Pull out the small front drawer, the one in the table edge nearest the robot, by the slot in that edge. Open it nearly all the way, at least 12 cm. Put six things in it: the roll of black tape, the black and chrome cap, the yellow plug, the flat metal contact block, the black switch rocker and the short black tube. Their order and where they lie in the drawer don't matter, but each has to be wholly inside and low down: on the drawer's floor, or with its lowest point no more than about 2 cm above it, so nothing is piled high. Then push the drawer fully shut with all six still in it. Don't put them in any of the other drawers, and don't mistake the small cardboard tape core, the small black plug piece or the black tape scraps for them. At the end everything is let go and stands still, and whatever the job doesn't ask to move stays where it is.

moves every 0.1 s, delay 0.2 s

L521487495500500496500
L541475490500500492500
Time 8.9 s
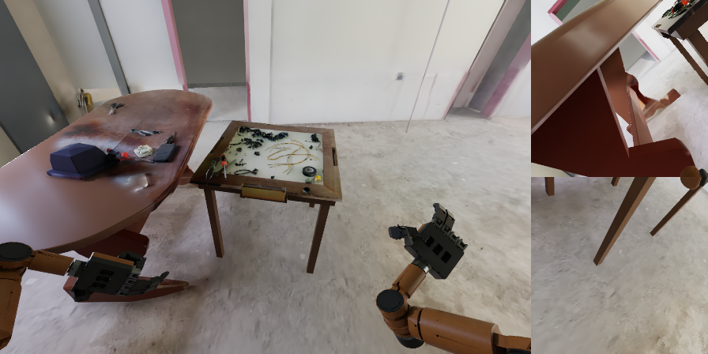C537 R634665389488570570401496488150e631634282 L376691373472538588596507527151e363639278 E500537

L545471490500501492500
L543470492500501492500
L538469495500500492500e512501496
L537467497500501493500e509500498
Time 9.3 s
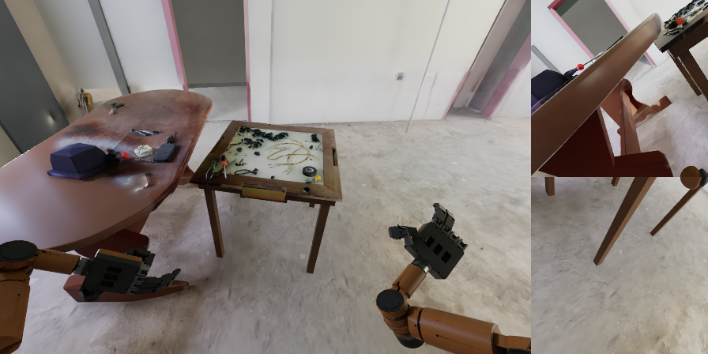C537 R634665389488570570401496488150e631634282 L392681369477542588596497527151e369640276 E500537

L533467498500502494500
L530466501500501494500
L527465504500502494500
L525463505500502494500e502498517
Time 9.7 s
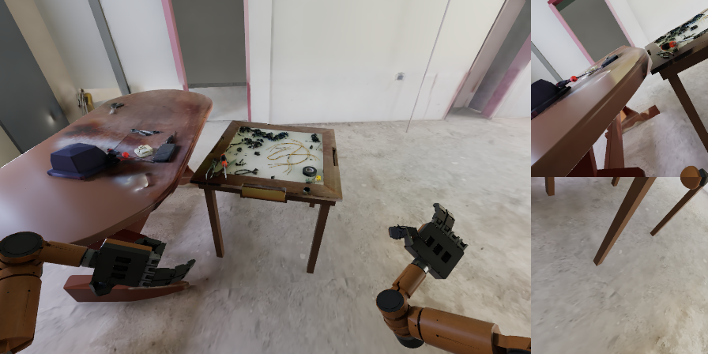C537 R634665389488570570401496488150e631634282 L408666367483545588596487526151e375640277 E500537

L523461508500502495500e498496521
L519462509499503496500
L516460512499503497500
L514458514500503497500
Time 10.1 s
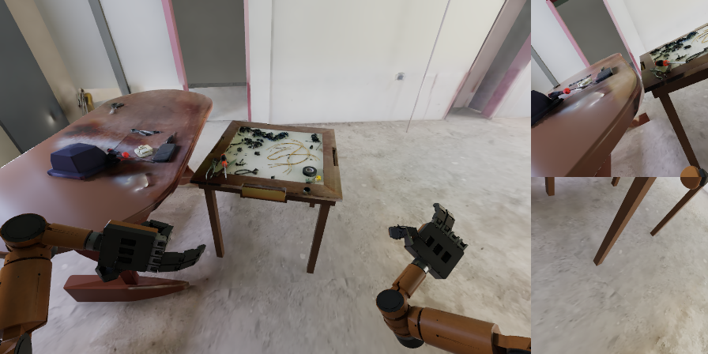C537 R634665389488570570401496488150e631634282 L419648370490549587595479523151e377638288 E500537

L511457516500503497500e491487536
L508456518499503497500e486484539
L505456520499504498500
L502455522500503498500
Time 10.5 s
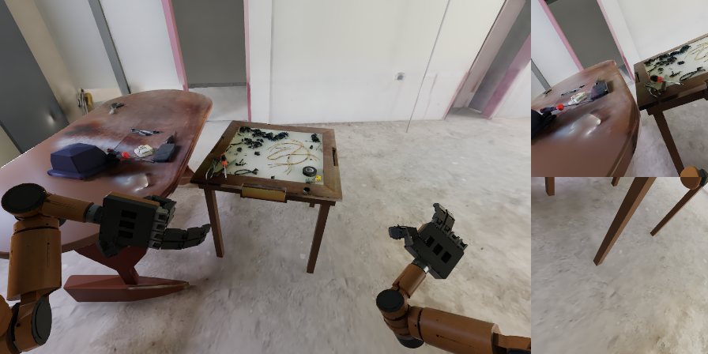C537 R634665389488570570401496488150e631634282 L424632375495551586595476520151e377633302 E500537

L499452524500504499500e484468545
L497451526499504499500e477462545
L497473516
L499494504
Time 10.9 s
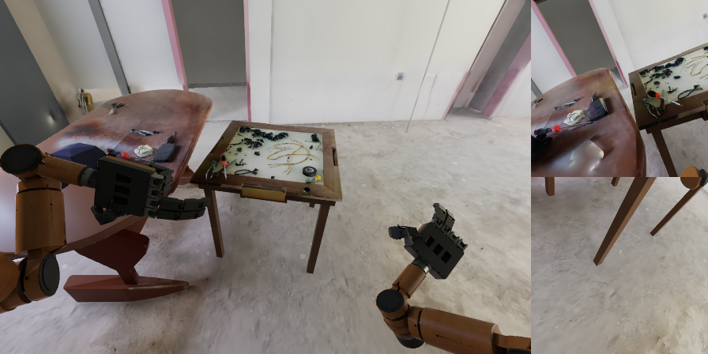C537 R634665389488570570401496488150e631634282 L424610386502553585595473515151e373621321 E500537

hold
hold
hold
R500502499499500500500e502500498
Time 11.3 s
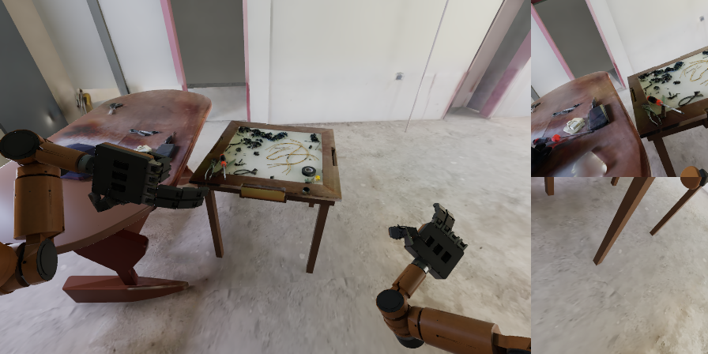C537 R634665389488570570401496488150e631634281 L424608387502553585595473514151e371617325 E500537

R500506496496499500500e506501494
R500512491493497499500e512502488
R501516486490495499500e517502482
R500518481488494499500e521501477
R500518476486493498500e524499474
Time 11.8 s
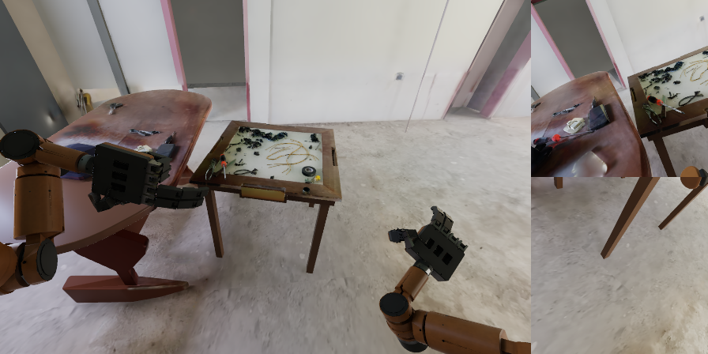C537 R634670385486578562401495484150e635635276 L424609387502553585595473514151e371617325 E500537

R498516472485491496500e527497470
R497512469485489496500e529494468
R496507465484488495500e531491466
R495502463485487494500e530488466
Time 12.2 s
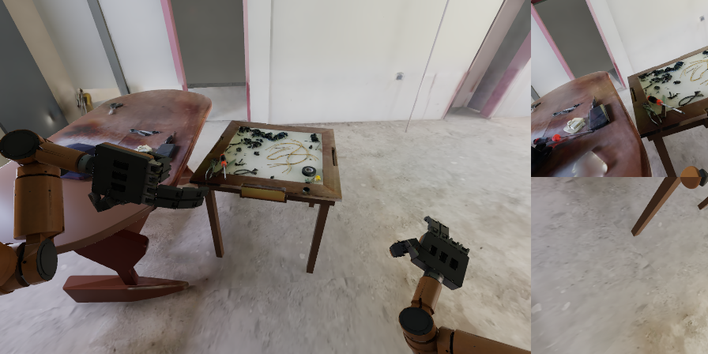C537 R632677374483590540404495472150e646633264 L424609387502553585595473514151e371617325 E500537

R494496462487486493500e529485466
R495489463488486493500e528482468
R494484465489486493500e526480470
R494481468492486493500e524480473
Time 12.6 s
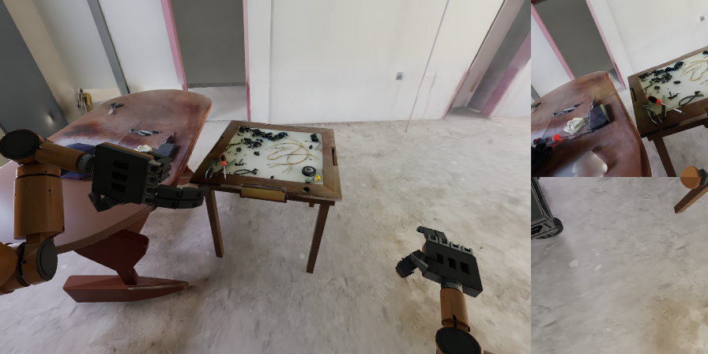C537 R630676359487597518411496455150e657628251 L424609387502553585595473514151e371617325 E500537

R495480472493488493500e521480477
R496480476494489493500e517481481
R496481482497491496500e514484485
R498486486498494497500e511487489
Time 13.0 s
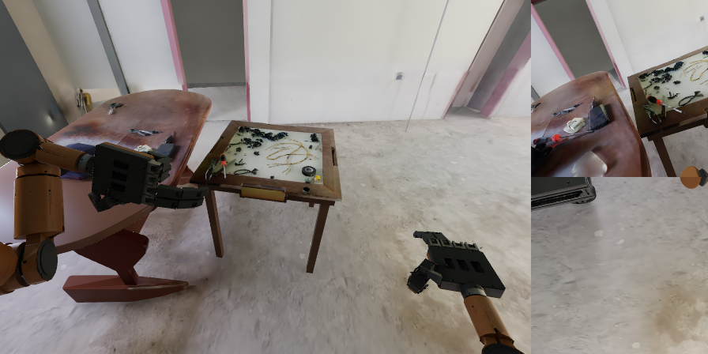C537 R627667346496600504421499438150e666620240 L424609387502553585595473514151e371617325 E500537

R499492492498496498500e506493494
R499497498e502497498
hold
hold
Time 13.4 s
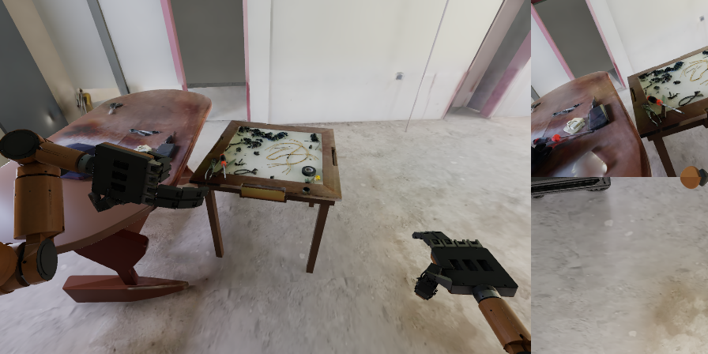C537 R626662341500600500427500432150e670615236 L424609387502553585595473514151e370617325 E500537

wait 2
B505500505
B510499510
B515498514
B519498517
B520497519
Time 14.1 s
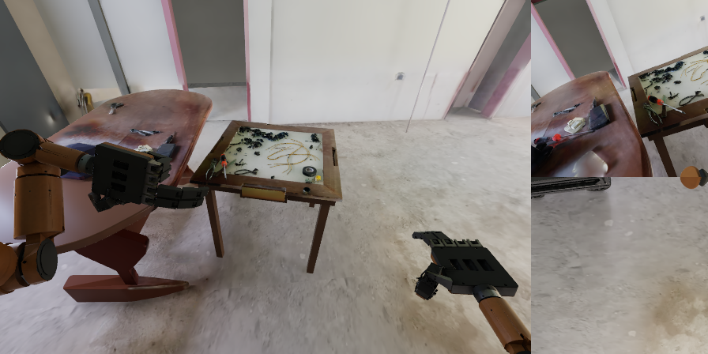C536 R624661345500600500428500431150e669614240 L422607388501553585595473515151e369616325 E500537

B521496520
B521496521
B521496522
B521496522
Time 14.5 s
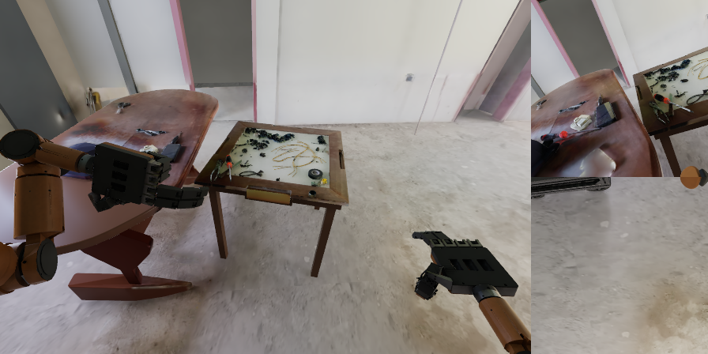C537 R622664344500600500428500431150e668617239 L419610386501553585595473516151e367619323 E500537

B521496522
B521496521
B521496521
B521496521
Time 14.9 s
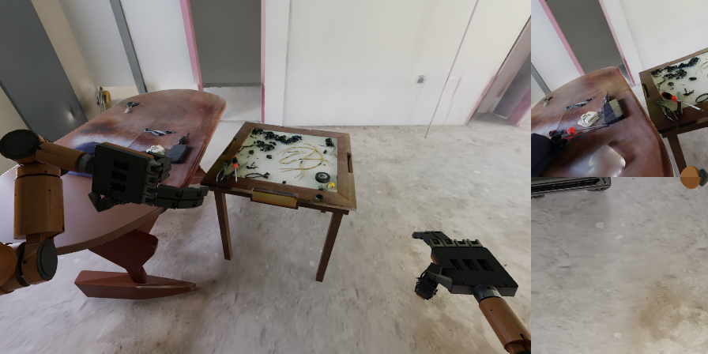C537 R626661342500600500428500431150e672615237 L424608385501553585595473516151e371617322 E500537

B521496521
B521496522
B521496522
B521496522
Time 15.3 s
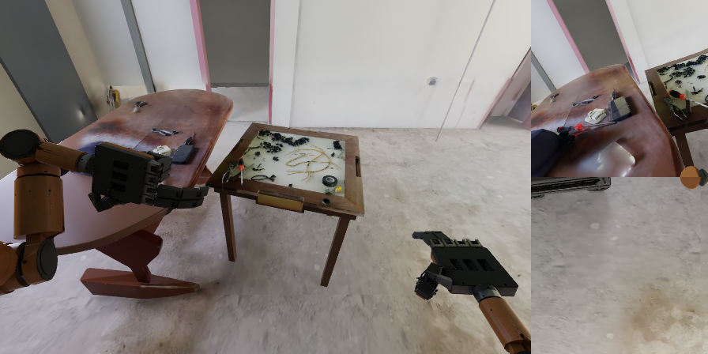C537 R625663341500600500426500432150e668617235 L423610387502553585595473514151e369619325 E500537

B521496522
B521496522
B521496521
B521496521
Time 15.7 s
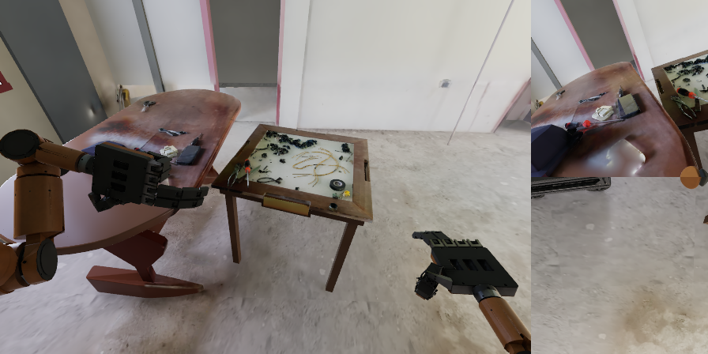C537 R624665341500600500428500431150e669618236 L421611384501553585595473516151e369620321 E500537

B521496522
B521496521
B521496522
B521496522
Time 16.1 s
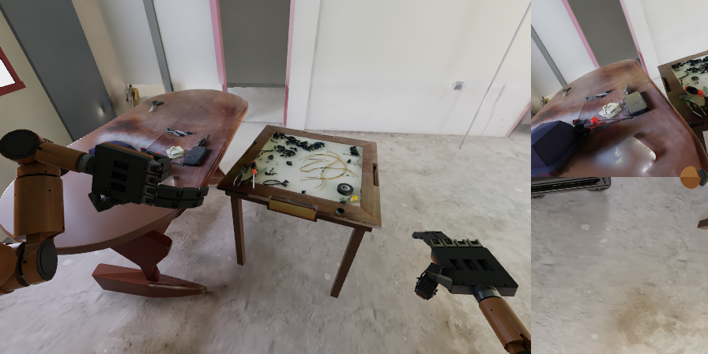C538 R624665340500600500427500432150e668618235 L422611385502553585595473515151e368620323 E500537

B521496522
B521496522
B521497521
B521497521
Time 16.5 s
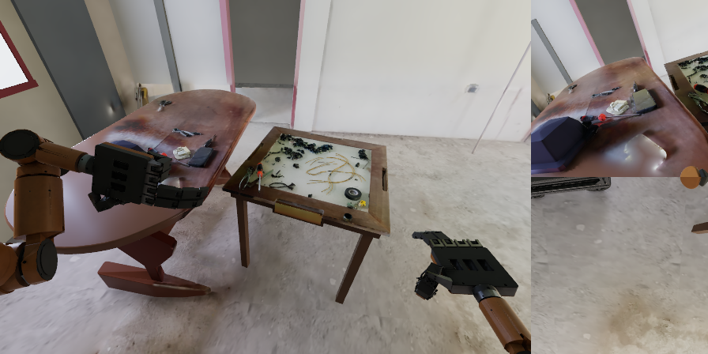C537 R625661344500600500427500431150e670614238 L423607387501553585595473515151e370616325 E500537

B521497521
B521497521
B521498522
B521498522
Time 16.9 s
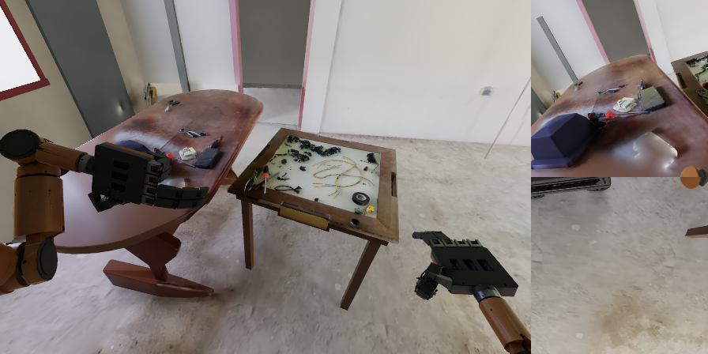C537 R624663343500600500428500431150e670617238 L422610385501553585595473516151e369619322 E500537

B521498522
B521498522
B521498522
B521498521
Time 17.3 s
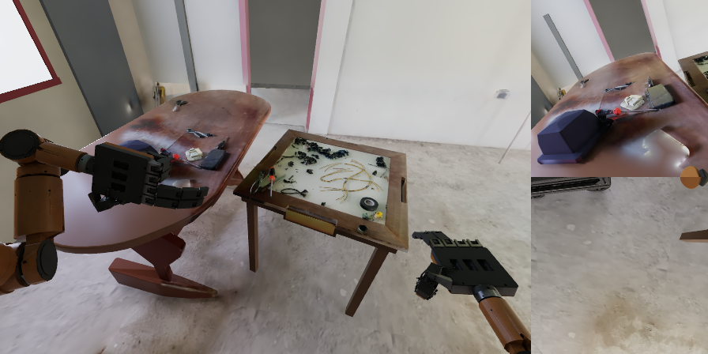C537 R623663342500600500427500431150e668616237 L421610386502553585595473515151e368619324 E500537

B522498521
B522498521
B522498521
B522498522
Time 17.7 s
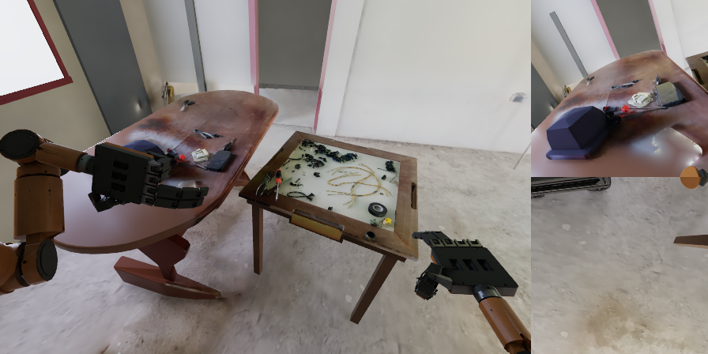C537 R625665345500600500427500432150e670618239 L423611389502553585595473515151e370620327 E500537

B521499522
B521499522
B521499522
B521498522
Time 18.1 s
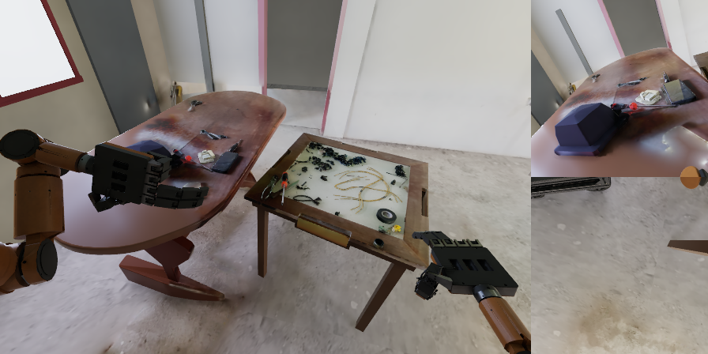C537 R624661348500600500427500431150e670614242 L422608392502553585595473515151e369616330 E500537

B521498521
B522498521
B522498521
B522498521
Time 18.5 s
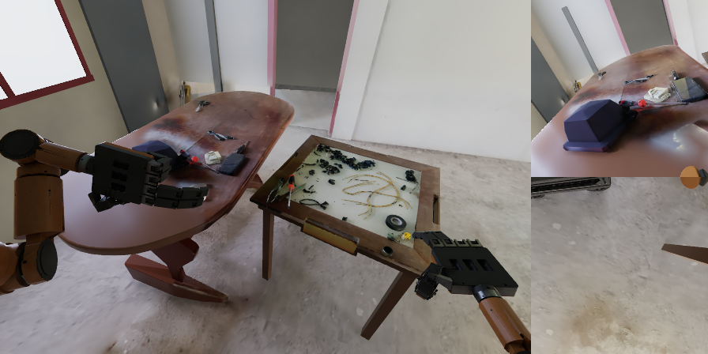C537 R622667337500600500427500432150e667620232 L421613383502553585595473515151e367622320 E500537

B522498522
B521498522
B521498522
B521498522
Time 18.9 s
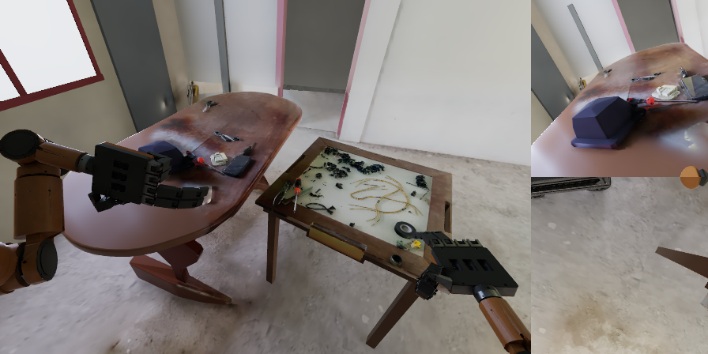C536 R627661344500600500428500431150e673615239 L424608387501553585595473516151e372617324 E500537

B521498522
B522498521
B522498521
B522498521
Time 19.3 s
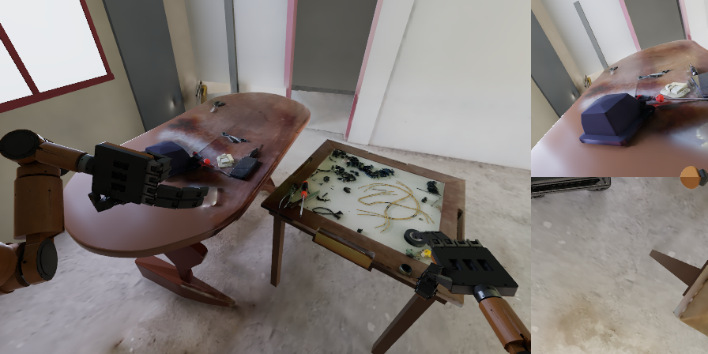C538 R625666342500600500427500431150e670619237 L423613386501553585595473515151e370622324 E500537

B522498521
B521498521
B521498522
B521498522
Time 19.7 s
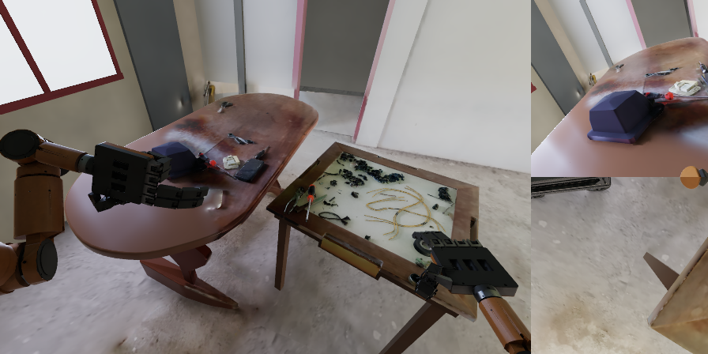C537 R624661343500600500428500431150e669614238 L421608387501553585595473515151e369617324 E500537

B521498522
B522498522
B522498522
B522498521
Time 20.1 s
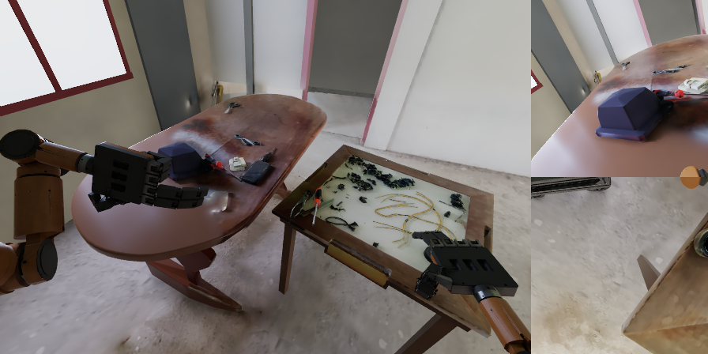C537 R628665341500600500427500431150e673618236 L426611385501553585595473515151e372620322 E500537

B522497522
B522497521
B521497521
B521498522
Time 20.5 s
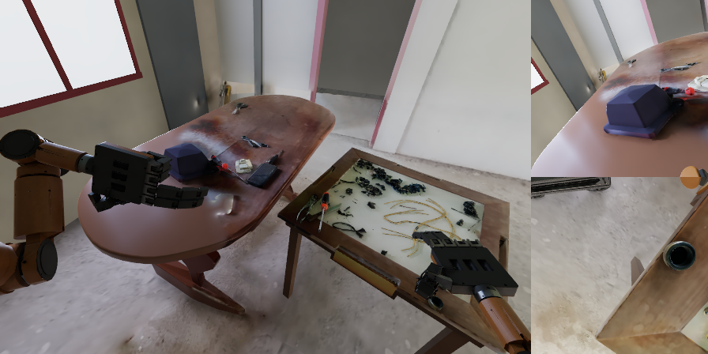C537 R625664342500600500428500431150e671618237 L423611386501553585595473516151e370620323 E500537

B521498522
B521498522
B522498522
B522498521
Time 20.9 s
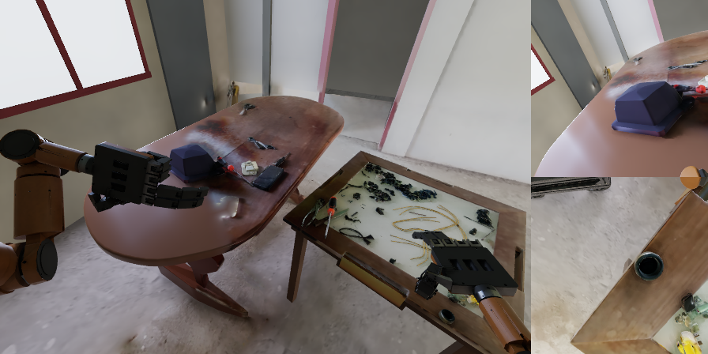C537 R625662343500600500428500431150e670615238 L422608386501553585595473515151e370617324 E500537

B522498521
B522498521
B517498517
B512499512
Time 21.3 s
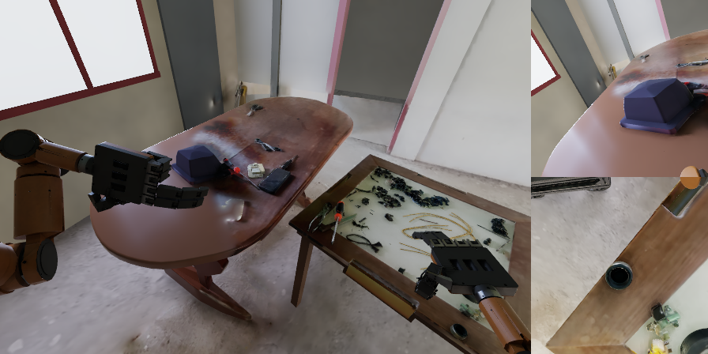C537 R625661343500600500428500431150e671615238 L423608386501553585595473516151e370617323 E500537

B507499508
hold
hold
hold
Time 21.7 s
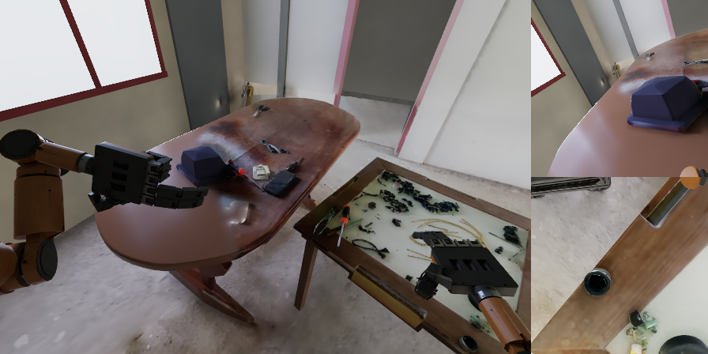C537 R625662340500600500427500431150e670615235 L423609385502553585595473515151e370617323 E500537

hold
hold
R500508499e500500500
R501525496e501500500
R502536493500498500500e501499500
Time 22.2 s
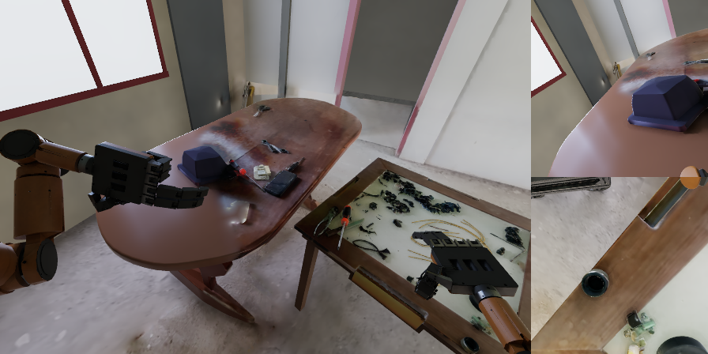C537 R625663340500600500427500432150e670615235 L423609385502553585595473515151e370617323 E500537

R502529494e502499500
R503513497e501500501
R501502499
R500500500
